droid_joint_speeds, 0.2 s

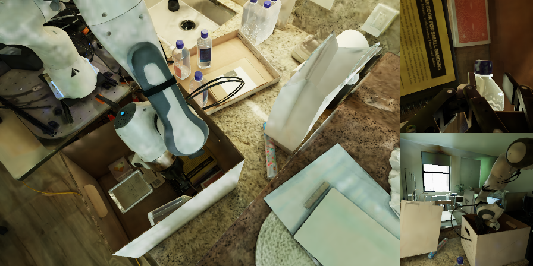R joints 11 33 -5 -121 117 174 -2, 588 -5 91, 48 9 -87, 86 -28 44, 39. Camera 756 -140 883, -31 33 -89, 74 68 -1

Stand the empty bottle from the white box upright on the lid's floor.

[0.01, -0.01, 0.00, 0.00, -0.01, 0.00, 0.02, 0.56]
